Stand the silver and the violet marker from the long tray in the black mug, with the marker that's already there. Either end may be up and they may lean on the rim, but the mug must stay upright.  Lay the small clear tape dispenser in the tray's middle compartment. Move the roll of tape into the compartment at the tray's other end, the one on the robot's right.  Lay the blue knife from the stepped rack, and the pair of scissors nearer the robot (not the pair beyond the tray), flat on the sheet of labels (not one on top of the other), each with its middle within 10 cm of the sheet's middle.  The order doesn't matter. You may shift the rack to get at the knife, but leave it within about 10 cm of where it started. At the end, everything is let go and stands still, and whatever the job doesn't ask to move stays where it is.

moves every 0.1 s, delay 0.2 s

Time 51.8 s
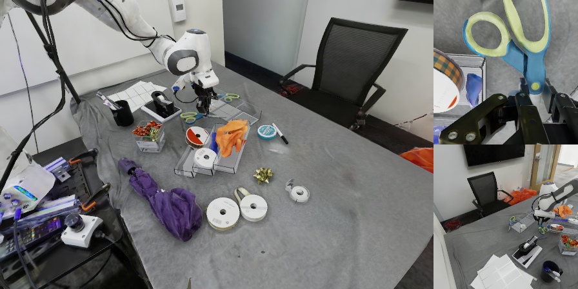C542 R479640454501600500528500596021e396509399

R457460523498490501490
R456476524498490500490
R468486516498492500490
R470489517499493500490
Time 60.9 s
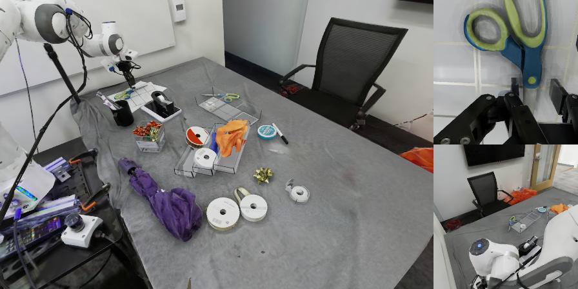C542 R368649543502600501443500582035e358533433

R542437468499487501493
R551445461499484501500
R549464460499483501500
R543480461499484502500
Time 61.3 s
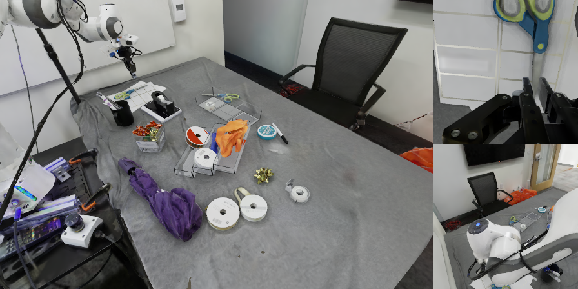C542 R378631541503600502438501579014e361522429

R537492464500484501500
R523498473501486501500
R524498477502486501500
R526497479502486501500
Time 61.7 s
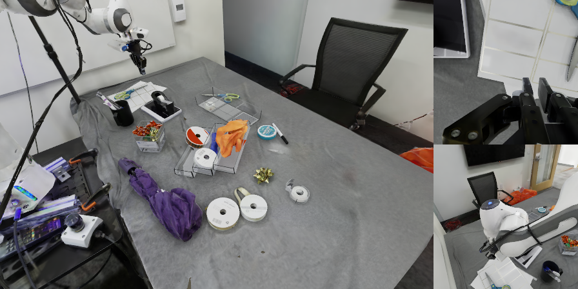C542 R394624532503600501429502570014e367514423

R533496479503485500500
R528495483503487500500
R529495482504487500500
R530495482504486500500
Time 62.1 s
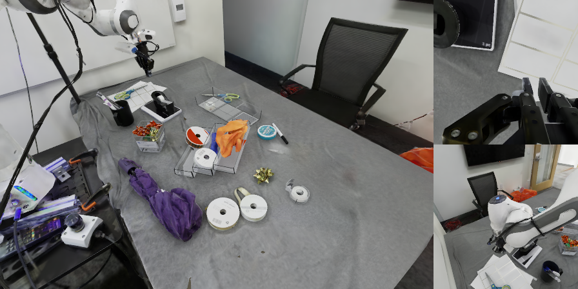C542 R404625526503600501422502562014e372512420

R534495480504485500500
R528494483503487500500
R529494483503487500500
R530495483504486500500
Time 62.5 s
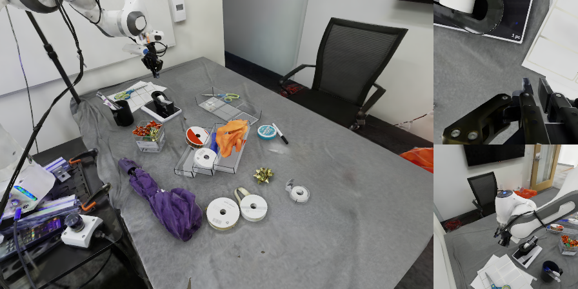C542 R415625521503600502416502554014e376511417

R534495482504484500500
R528495485504487500500
R530496484504487500500
R531496485504487500500
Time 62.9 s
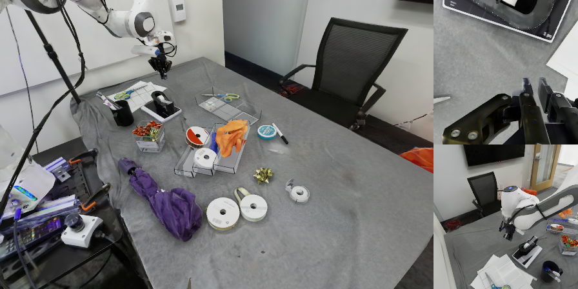C542 R426625516503600503411502545014e381510414

R534497484504486499500
R528498487504488499500
R530499488504488499500
R532501488504487500500
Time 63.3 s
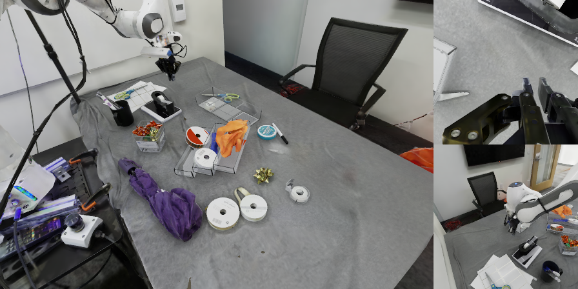C542 R437625510503600504407501537014e385510411

R536502487504486500500
R531502491504489500500
R534504493504489500500
R537505494504488499500
